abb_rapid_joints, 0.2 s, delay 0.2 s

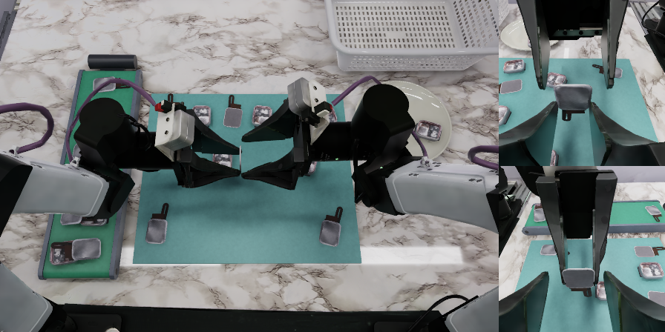R joints 27 99 38 61 -65 0, 265 3 156, -4 100 -1, 100 4 -2, 59. L joints -24 102 30 72 65 0, 266 28 129, 3 -100 -1, -100 -3 1, 34. Camera 7 3 704, 40 0 -92, 2 -100 1
T_ROB_R: MoveAbsJ [27.0,99.0,37.7,60.7,-65.3,0.0], vmax, fine, tool0;
T_ROB_R: g_MoveTo 58.7;
T_ROB_L: MoveAbsJ [-23.8,102.1,30.3,71.9,64.9,-0.4], vmax, fine, tool0;
T_ROB_L: g_MoveTo 34.0;

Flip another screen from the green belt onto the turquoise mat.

T_ROB_R: MoveAbsJ [27.9,99.4,38.2,60.4,-63.7,0.2], vmax, fine, tool0;
T_ROB_R: g_MoveTo 59.9;
T_ROB_L: g_MoveTo 23.4;
